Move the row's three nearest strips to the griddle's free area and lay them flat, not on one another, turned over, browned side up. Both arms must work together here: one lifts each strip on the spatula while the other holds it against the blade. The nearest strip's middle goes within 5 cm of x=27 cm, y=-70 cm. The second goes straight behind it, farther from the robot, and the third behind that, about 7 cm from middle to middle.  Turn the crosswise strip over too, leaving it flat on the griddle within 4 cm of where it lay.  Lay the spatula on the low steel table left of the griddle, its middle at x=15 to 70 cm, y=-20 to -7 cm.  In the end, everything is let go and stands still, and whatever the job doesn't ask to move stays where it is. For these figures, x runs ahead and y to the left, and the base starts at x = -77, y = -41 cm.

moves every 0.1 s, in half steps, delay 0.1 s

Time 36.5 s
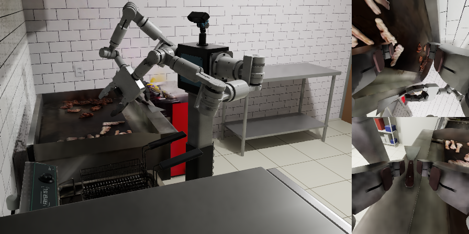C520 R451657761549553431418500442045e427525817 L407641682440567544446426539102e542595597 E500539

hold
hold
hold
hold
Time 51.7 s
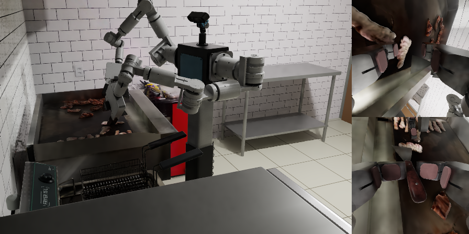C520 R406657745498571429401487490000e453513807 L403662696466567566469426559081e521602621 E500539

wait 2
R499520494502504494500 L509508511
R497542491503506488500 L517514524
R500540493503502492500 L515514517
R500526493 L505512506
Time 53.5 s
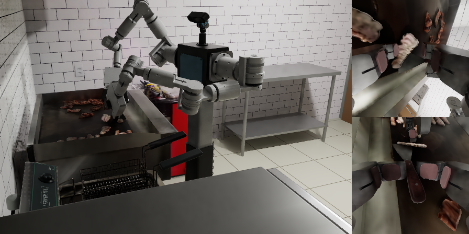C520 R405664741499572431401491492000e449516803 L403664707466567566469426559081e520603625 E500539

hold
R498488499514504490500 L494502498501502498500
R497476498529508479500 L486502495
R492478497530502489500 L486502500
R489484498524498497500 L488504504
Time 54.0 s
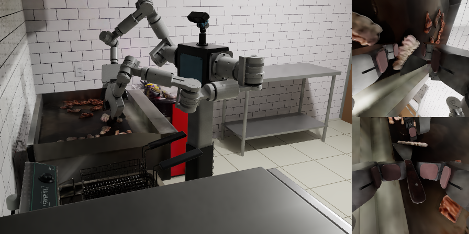C520 R405661741504580440400502496000e457516796 L401665706467567567469425559080e518602628 E500539

R494486498517500500500e531498487 L491502506
R496488499512500501500e517490507 L493502507
R499490497 L498502503
L499500502e502498494
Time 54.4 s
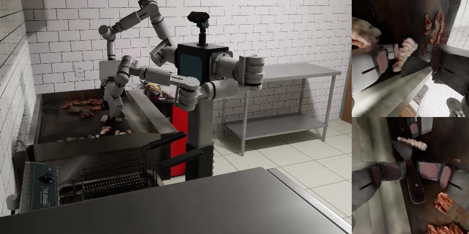C520 R404658741505586450400504496000e464516792 L399665707467567567469425559080e517601631 E500539

hold
hold
hold
hold
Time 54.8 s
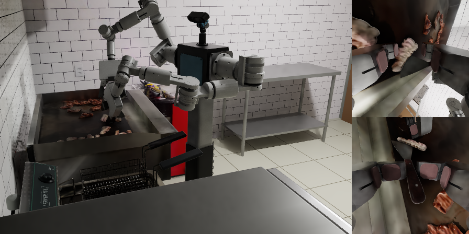C520 R403658741505586450400504496000e465516792 L399665707467566567469425559081e517601631 E500539

R504496505504500505500 L493500503501496503500
R506490509508502510500 L484498506501492503500
R504494515502502508500 L487502505500494500500
R499504519495500504500e485474553 L488500506500496500500
R494500515492502502500e472472566 L491500506500496500500
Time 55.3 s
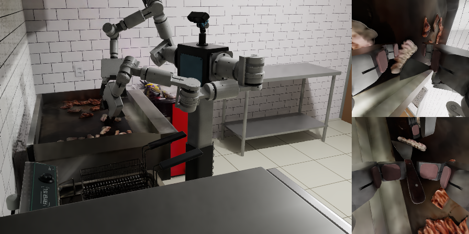C520 R404657743500588452400498497000e471515792 L396665708464566566467425557081e518602629 E500539

R498488503489500502500 L495500504500496500500
R492488502491500503500 L498500499
R491490499492500502500 L499500497500496500500
R493490493492500502500 L496502495e506492485
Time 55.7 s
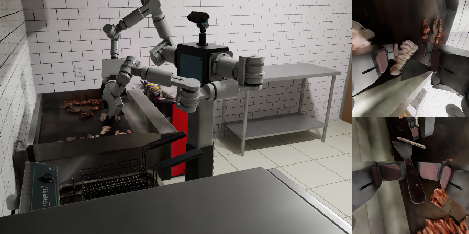C520 R403656745499584446400496496000e466511802 L395664709462566565466425557081e518602629 E500539

R491490489494500501500 L497502493500498500500e505488489
R492492487494502501500 L496502492498496499500
R494494484e494496515 L496500495498496499500
R497498483497500501500 L496502495499496502500
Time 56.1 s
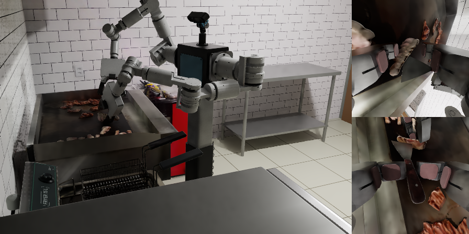C520 R401654742497582443400495498000e464510805 L395665709461566564464425556080e519601627 E500539

R495500482494498501500 L495500494500496500500
R495502482 L495502489500496500500
R494500481 L494500491500496500500
R493500478 L495500489500496500500
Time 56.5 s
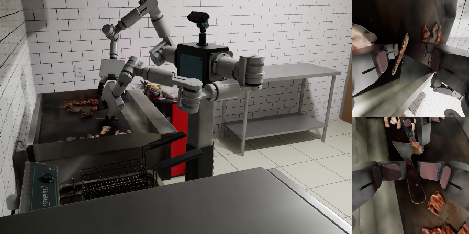C520 R400653739497580440400494497000e462510807 L393665707458566562463425555081e519601625 E500539

R493500478 L496500488500496500500
R496498485 L496498481500496500500
R500498490 L497494476500496500500
R506490502 L499488470500494500500
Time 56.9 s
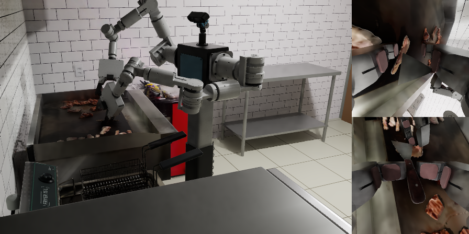C520 R398653735497580440400494497000e463511805 L392664704457566561461425554081e521601623 E500539

R510484510 L501484467
R513480516 L502484462500496500500
R517480521 L503484461
R519484522 L507474466500496500500
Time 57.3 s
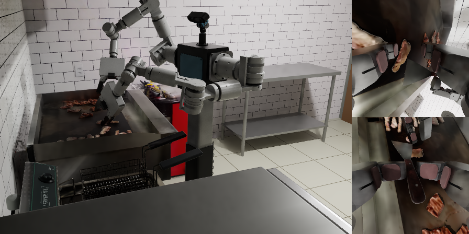C520 R401650737497580440400494497000e465509806 L393662697455566560459425552081e523600619 E500539

R519486522 L509464470500494500500
R510492514 L507476483
R502498504 L502492494
hold
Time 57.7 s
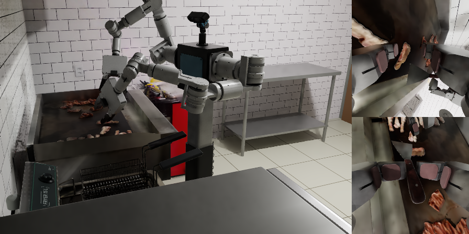C520 R404648741497580440400494497000e469508810 L394657691453567558458425551081e526598615 E500539

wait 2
R488496538494492508500 L499502519500498500491
R475492575489482516500 L498502538502496501491
R471490584486482517500 L499508558501496503500
R474490577485484514500 L500512568501496503505
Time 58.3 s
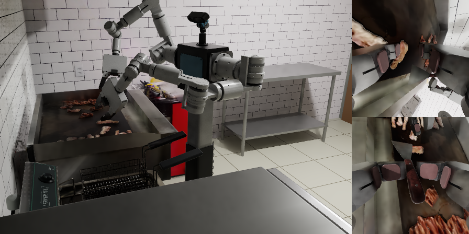C520 R401647751497577436402486488000e464507819 L393656697451566558457425550070e526598615 E500539

R479492563488488511500 L502518572502496501500
R482494551492490509500 L501522566502494501500
R491496528495494504500 L503524548500498500505
R495498507 L504526529499500502500
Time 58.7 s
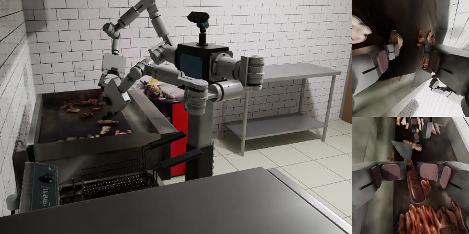C520 R397646763497572431405477480000e456507836 L393660710448564556456424547071e525599615 E500539

L501520513
L502518504
L500510500
hold
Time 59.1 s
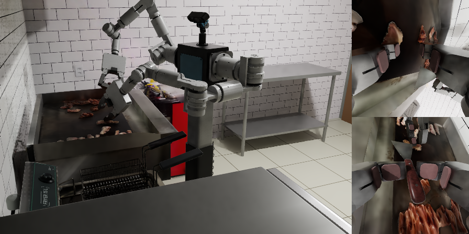C520 R397646764497572430405477480000e455507837 L393663714448564556457423547070e525601616 E500539

Re502500489 L505502496
Re503500488 L512500493500498500500
L521500487500496500500
L528502483500496500500
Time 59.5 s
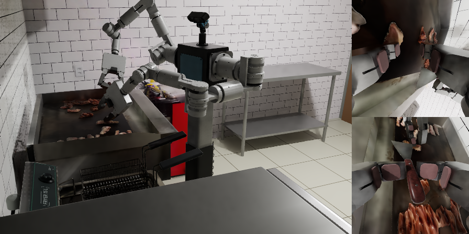C520 R397645764497571430405476480000e455507837 L395663713447564556456423546070e526601614 E500539

L530502481500494500500
L530502484
L523502484500498500500
L515500489
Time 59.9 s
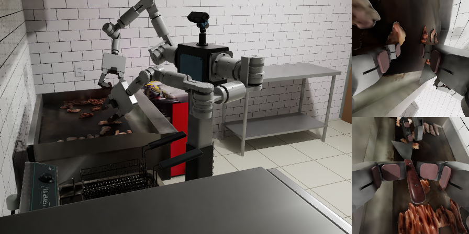C520 R397646764497571430405476480000e455507837 L400664710445564554455423545070e531601608 E500539

L507494493
L503488499
L500472500
L500458500
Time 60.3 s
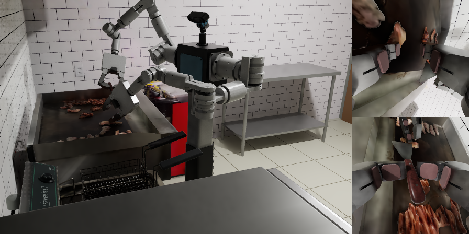C520 R397646764497571430405476480000e455507836 L402663708445564554454423545071e533600606 E500539

L498470499
L498490499
hold
hold
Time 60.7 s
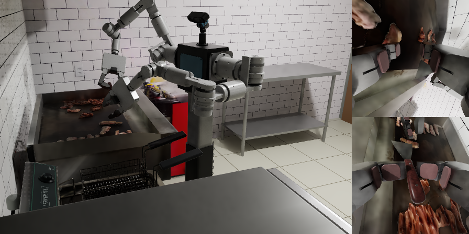C520 R397646764497571430405476480000e455507836 L402657708445564554454423545071e533596606 E500539

R496492481497492505500 L503492492498486496500
R491484460494482508500 L507484483495474489500
R493488425493478507500 L524484465493474488500
R495496397493478507500 L532484449495472489500
R502502376493478507500 L541494436495472489500
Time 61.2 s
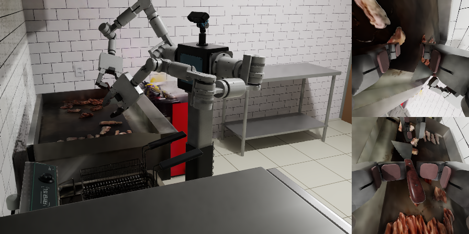C520 R395643752502568427410470469000e450509834 L405655703442570542440428536071e533589605 E500539

R505508368493480507500 L545496434494474491500
R509512366493480507500 L548500429494476491500
R510514371495482507500 L549504432497478491500
R511516367495482507500 L549506429497478491500
